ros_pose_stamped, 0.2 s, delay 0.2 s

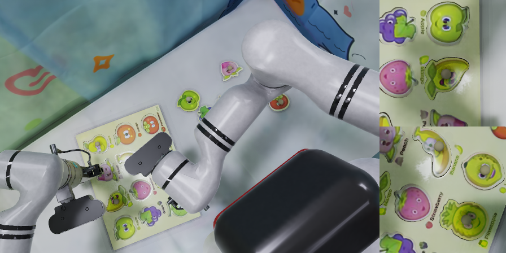R 159 57 50, -7 2 -100, 9 -100 -3, 33. L 325 223 49, 0 0 -100, 29 96 0, 40. Camera 164 45 864, 14 -10 -99, -61 -80 0
right_pose: {position: {x: 0.1590, y: 0.0565, z: 0.0500}, orientation: {x: -0.998, y: -0.045, z: 0.032, w: 0.012}}
right_gripper: {position: 0.0329}
left_pose: {position: {x: 0.3250, y: 0.2226, z: 0.0488}, orientation: {x: 0.146, y: 0.989, z: 0.000, w: 0.001}}
left_gripper: {position: 0.0400}

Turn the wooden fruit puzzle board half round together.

right_pose: {position: {x: 0.1289, y: 0.0659, z: 0.0503}, orientation: {x: -0.988, y: 0.146, z: 0.040, w: 0.006}}
right_gripper: {position: 0.0333}
left_pose: {position: {x: 0.3241, y: 0.2228, z: 0.0484}, orientation: {x: 0.147, y: 0.989, z: 0.001, w: -0.002}}
left_gripper: {position: 0.0402}
